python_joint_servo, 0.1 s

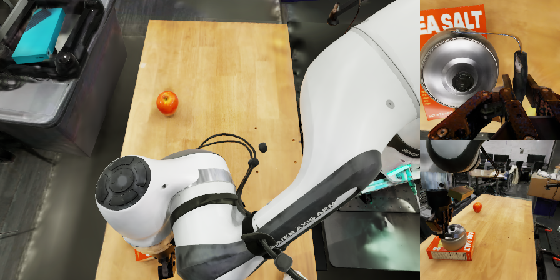R joints 26 33 -1 -94 12 127 6, 607 328 171, -6 15 -99, -22 96 16, 18. Camera 517 366 809, 3 -44 -90, -100 -6 0
arm.servo_j([0.460, 0.576, -0.013, -1.641, 0.209, 2.225, 0.098])
arm.gripper.move(0.018)

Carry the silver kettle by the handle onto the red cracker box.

arm.servo_j([0.616, 0.653, -0.112, -1.549, -0.010, 2.182, 0.312])
arm.gripper.move(0.000)
